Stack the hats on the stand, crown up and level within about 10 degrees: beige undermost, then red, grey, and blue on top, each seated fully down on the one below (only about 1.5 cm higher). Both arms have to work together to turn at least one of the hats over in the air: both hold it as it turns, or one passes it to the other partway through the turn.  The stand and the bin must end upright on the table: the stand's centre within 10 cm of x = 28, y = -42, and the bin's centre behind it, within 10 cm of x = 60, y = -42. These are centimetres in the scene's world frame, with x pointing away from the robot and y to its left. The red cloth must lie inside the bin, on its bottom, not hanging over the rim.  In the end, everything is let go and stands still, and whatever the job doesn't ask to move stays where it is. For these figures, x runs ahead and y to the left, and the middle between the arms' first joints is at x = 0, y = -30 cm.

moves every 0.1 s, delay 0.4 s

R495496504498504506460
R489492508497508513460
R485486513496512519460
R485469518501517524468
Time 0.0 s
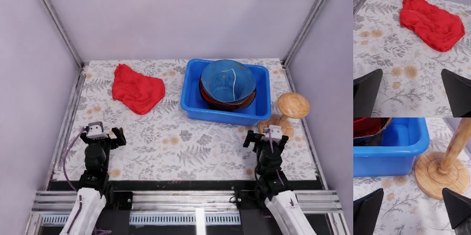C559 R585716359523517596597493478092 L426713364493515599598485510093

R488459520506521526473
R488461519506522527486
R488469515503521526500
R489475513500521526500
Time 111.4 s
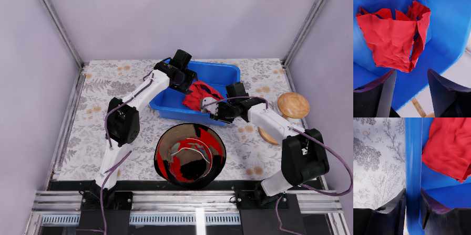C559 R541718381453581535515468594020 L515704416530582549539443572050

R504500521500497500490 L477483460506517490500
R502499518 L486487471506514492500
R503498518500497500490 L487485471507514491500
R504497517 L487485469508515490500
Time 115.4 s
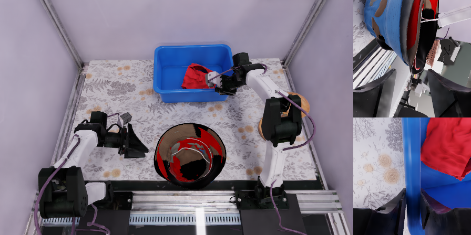C559 R547718415447580528500467594020 L469702333594533506533406500050

R502502498 L501497499499500497500
R502502498
R502502498
R502502498
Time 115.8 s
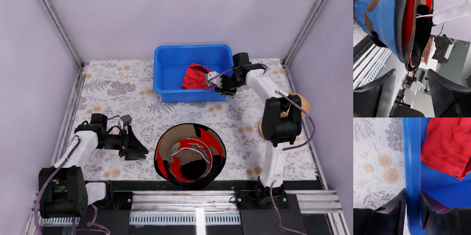C559 R547718415447580528500467594020 L469700331596528504528404503050

R502502498
R502502498
R502502499
R502501499
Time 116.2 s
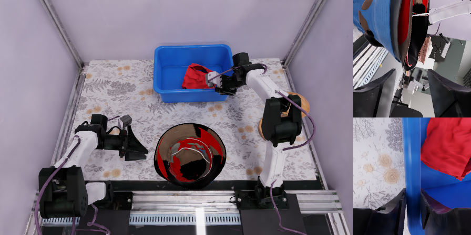C559 R547718415447580528500467594020 L469699331597526504525403504050

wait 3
R501499501501500499540
R501499501501500499540
R501499502501500499540
R501497505504499499525
R501497506504498499521
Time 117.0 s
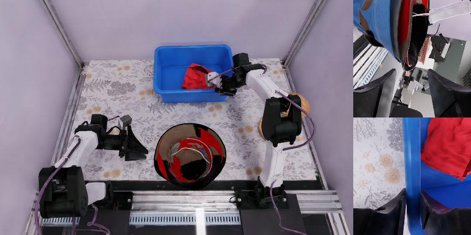C559 R547719414447580527501468595021 L469700331597526504525403504050

R500497506504498499513
R500497506504498499500
R499497506504498500500
R500498506504498500500
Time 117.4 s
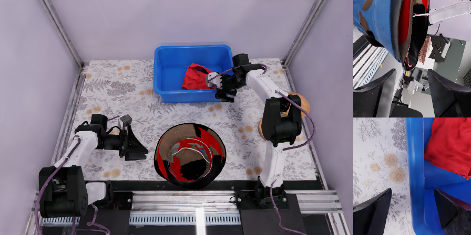C559 R547720413447581526503472596073 L469700331597526504525403504050

R499498505503498500500
R501496501
R503494498
R511482494
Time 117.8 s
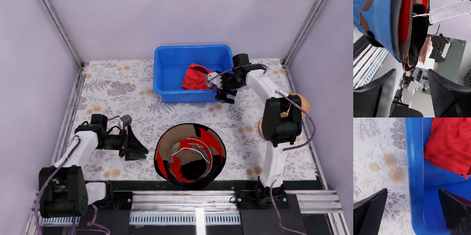C559 R547719413448581526503471596080 L469700331597526504525403503050

R517472489
R522465481498504505500
R523460476497507510500
R516464472495510516500
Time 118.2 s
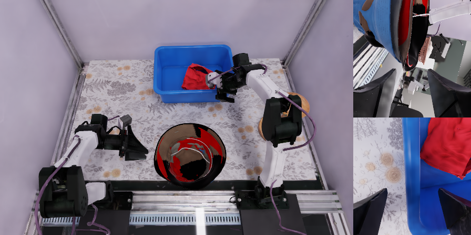C559 R547718414448581528500468595080 L469700331597526504525403503050

R509475467492512521500
R504488463488514525500
R501494465486516527500
R500490471488517528500
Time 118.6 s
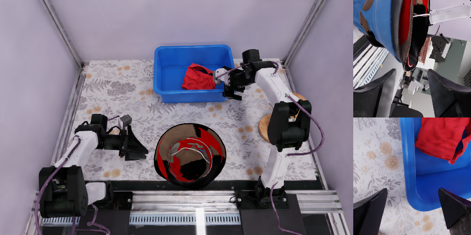C559 R555708412447578533505464593080 L469700331596526504526403503050

R499485475491517528500
R499482477492517528500
R499481477492517529500
R499481478492517529500
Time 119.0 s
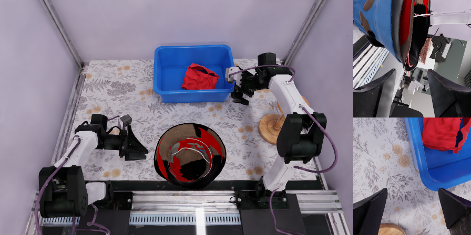C559 R559702401439570536523472593080 L469700331596526504526403503050

R500482478492516529500
R500482478492516529500
R501481478492516529500
R501481478492516529500
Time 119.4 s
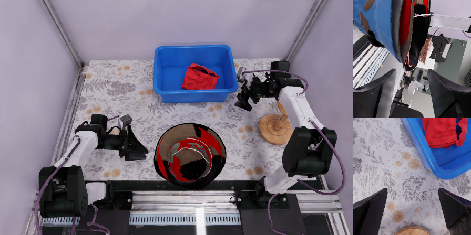C559 R561697393432558545544483588080 L469700331596526504526403503050

R501481479492515529500
R502481479492515529500
R503482480492515529500
R504482479492515529500
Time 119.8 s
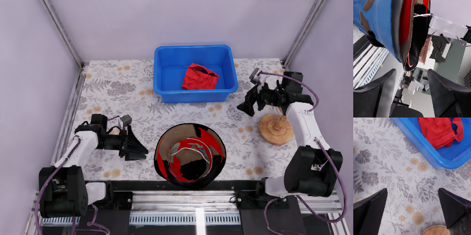C559 R563692385430544555561499579080 L469700331596526504526403503050

R504481480492514529500
R504481480492514529500
R505482480491514529500
R507485480491514529500
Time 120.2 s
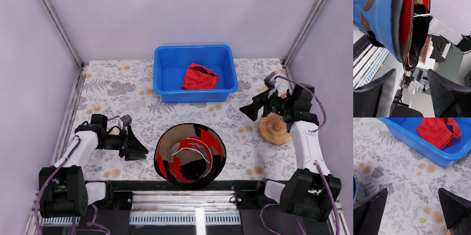C559 R565686378432531567573516567080 L469700331596526504526403503050

R508486481491514529500
R510489483491514529500
R511491484491514530500
R514493486490514530500
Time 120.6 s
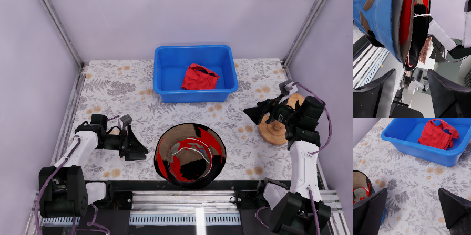C559 R568681370438518577577535554080 L469700331596526504526403503050

R516495487490514530500
R518497489491513529500
R520500490491513529500
R522504492491513530500
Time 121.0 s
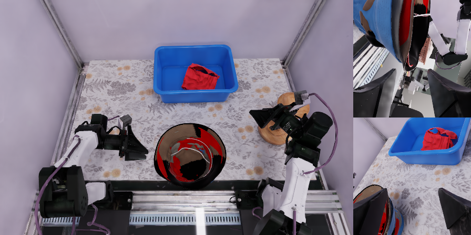C559 R571676364449507586574554540080 L469700331596526504526403503050

R524505493492514530500
R526508496492514530500
R529510497492514530500
R532513500493514529500
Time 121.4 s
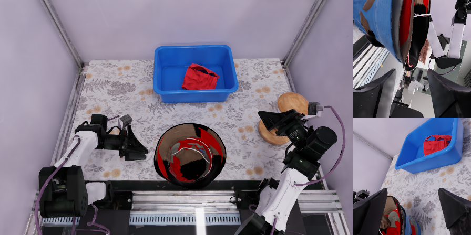C559 R577675359463501593566571525080 L469700331596526504526403503050

R535517502493514529500
R537520504494514528500
R540522506494515528500
R531516505496511521500
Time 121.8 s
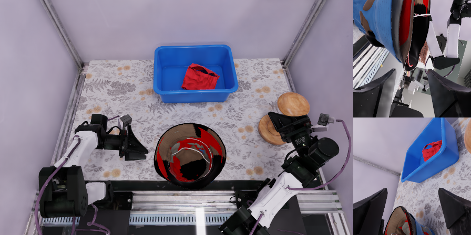C559 R585677357479499598551585512080 L469700331596526504526403503050

R531515505496511519500
R529513505497511517500
R530514505497512517500
R524514504497510515500
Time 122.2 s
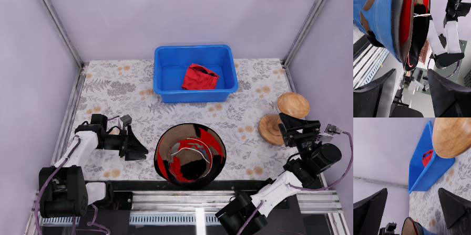C559 R593681357490501600533594502080 L469700331596526504526403503050

R522512503498509513500
R520509503498508511500
R520510503498508511500
R519510502498507510500
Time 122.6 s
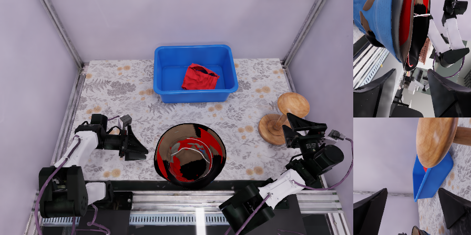C559 R600686358500504600517598496080 L469700331596526504526403503050

R518511502498507510500
R518511502498507510500
R516511502498506510500
R516510502498506509500
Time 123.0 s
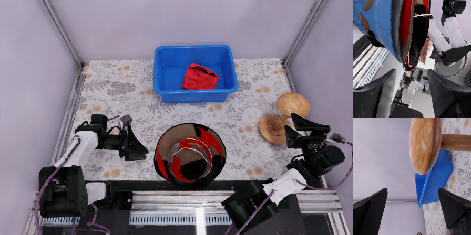C559 R604687358505505600510599494080 L469700331596526504526403503050

R513508501498505507500
R510506501499504506500
R508505501499503505500
R508505501499503505500
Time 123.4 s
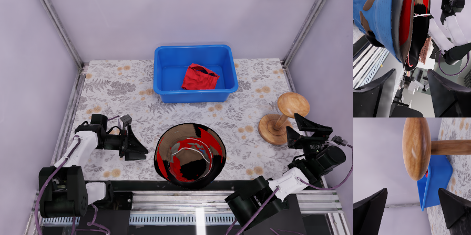C559 R607689359508508599503600492080 L469700331596526504526403503050

R508506501499503505500
R508506501499503505500
R506505501499502504500
R504503500500502503500
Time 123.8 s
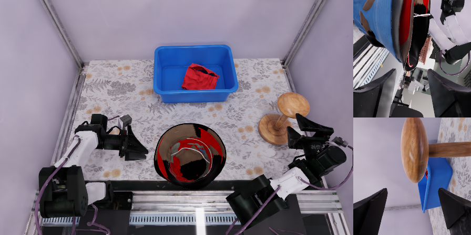C559 R608690359510508599502600492080 L469700331596526504526403503050

hold
hold
hold
hold
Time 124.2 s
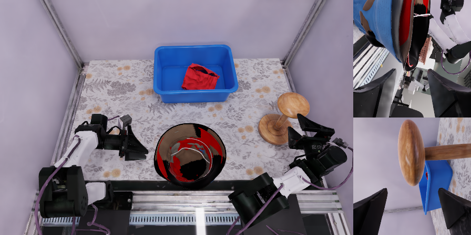C559 R610691359512509599498600491080 L469700331596526504526403503050

hold
hold
R501501510
R502501519
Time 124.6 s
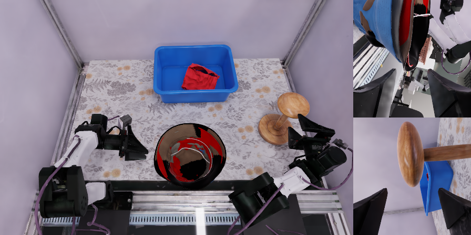C559 R610691359513509599496600491080 L469700331596526504526403503050

R503501519
R503500520
R506496517
R506491518502501496500
R504491514501500497500
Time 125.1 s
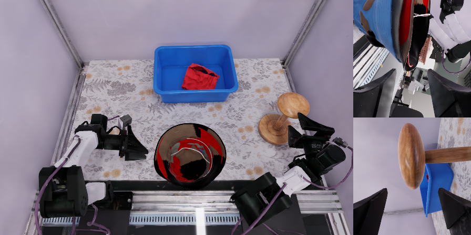C559 R610692361512509599497600491080 L469700331596526504526403503050

R506489513502501497500
R506486512503501496500
R505486514503500496500
R505486515502500496500
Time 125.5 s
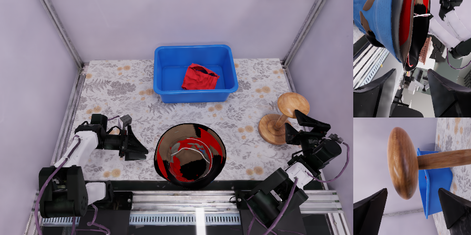C559 R610695366512512599494599489080 L469700331596526504526403503050

R505485515503500496500
R504484513503500496500
R504485510503500496500
R504486507503500496500
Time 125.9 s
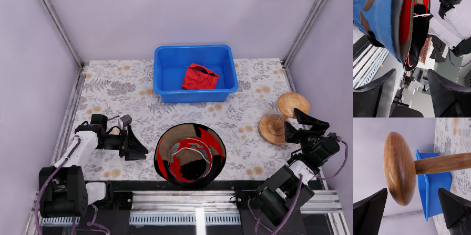C559 R611696368513513598493599488080 L469700331596526504526403503050

R503485506503499496500
R503486506503499497500
R502486506502499497500
R502488505502499497500
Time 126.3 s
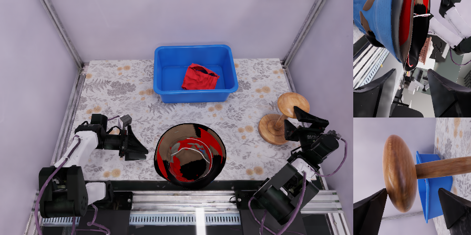C559 R611696370513513598494599488080 L469700331596526504526403503050

R500493503
hold
hold
hold
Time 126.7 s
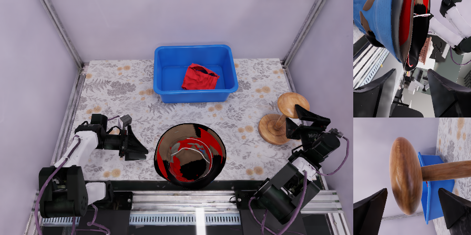C559 R612694371513511598495599489080 L469700331596526504526403503050

R500502500500500500460
R500502500500500500460
R500501500500500500460
R500501500500500500460
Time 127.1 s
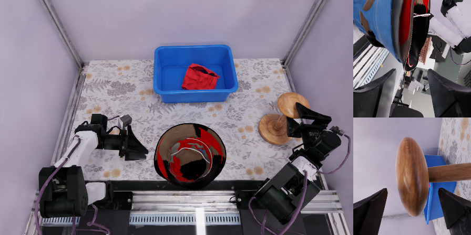C559 R612692372513510599497600491080 L469700331596526504526403503050

R500501500500500500460
R500501500500500500460
hold
hold
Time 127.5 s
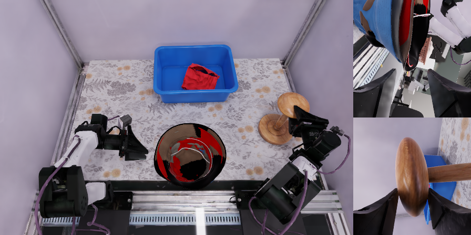C559 R612692372513510599497600491045 L469700331596526504526403503050

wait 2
R499486499
R499471499
R485465503499494500490
R471461506501489499490
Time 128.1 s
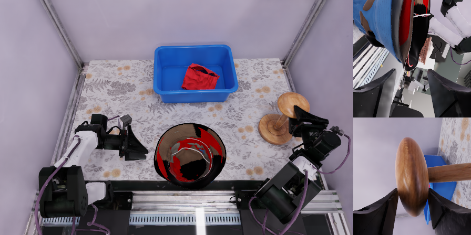C559 R612692372513510599497600491045 L469700331596526504526403503050

R465462507503486497490
R459466507505483496490
R457468507506482495490
R453467508508480494490
R449465506509478494490
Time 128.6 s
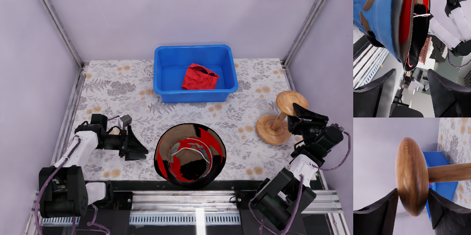C559 R609689373509515598493599485045 L469700331596526504526403503050

R448464504510478494490
R451463502511479494490
R449464500512478494490
R449464499512478495490
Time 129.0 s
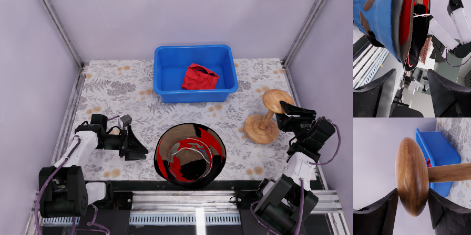C559 R596689376493519598492598481045 L469700331596526504526403503050

R450464498512478495490
R450464497512478496490
R450465497512478497490
R452468497512479497490
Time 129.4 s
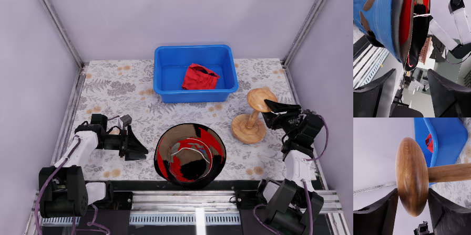C559 R582689377475519595496598479045 L469700331596526504526403503050

R451470497512478498490
R451468497513478498490
R452464497514478499490
R451464496515478500490
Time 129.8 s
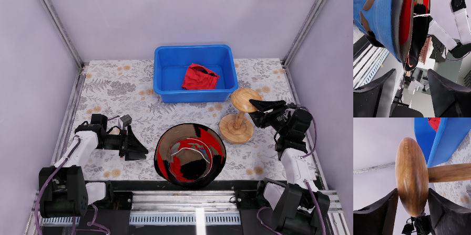C559 R567688377457519588500598479045 L469700331596526504526403503050

R451465496514478500490
R452466496515479501490
R452467496514479502490
R453470495514479503490
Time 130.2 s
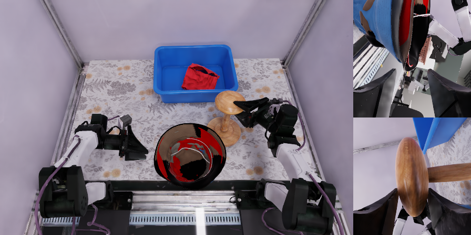C559 R552689376441520578504597478045 L469700331596526504526403503050

R456470496514480503490
R468470496513484503490
R480478496512489503490
R489484496512492503490
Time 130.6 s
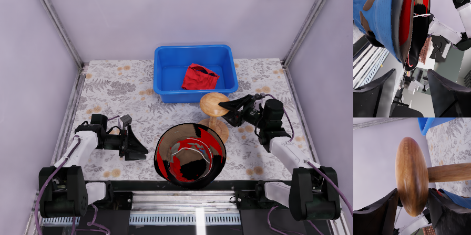C559 R537689375427520566508598480045 L469700331596526504526403503050

R492489497511493503490
R492492496511494503490
R493494494509494503490
R495494493508495503490
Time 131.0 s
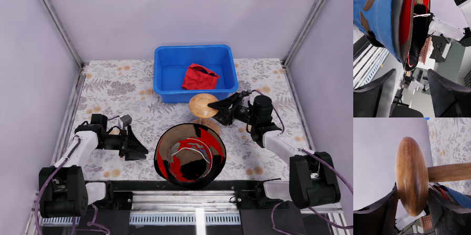C559 R528690374420518557510598483045 L469700331596526504526403503050

R496496493506496502490
R497498493505496502490
R498501494505497502490
R498503494504497502490
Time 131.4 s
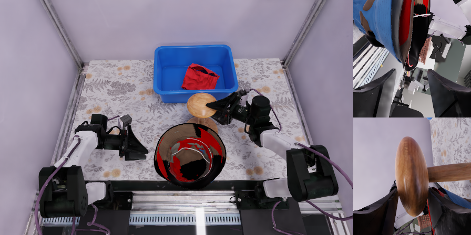C559 R527691375418515555509599487045 L469700331596526504526403503050

R498503494503497501490
R499502494502498501490
R499502494
R499501494
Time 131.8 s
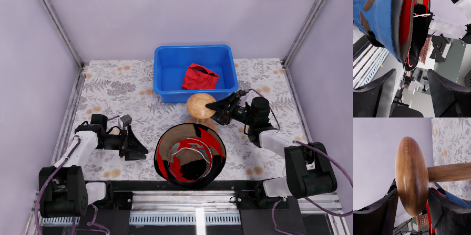C559 R526691375417512555508599491045 L469700331596526504526403503050

R499501495
R499501495
R499501495
R499501496
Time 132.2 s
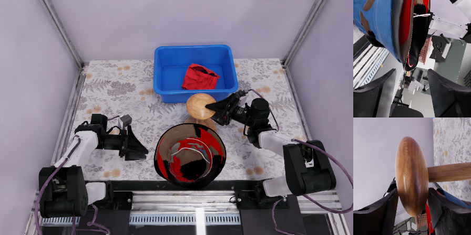C559 R526692375417510555507599492045 L469700331596526504526403503050

R499501497
R499501497
R499501497
R499501497
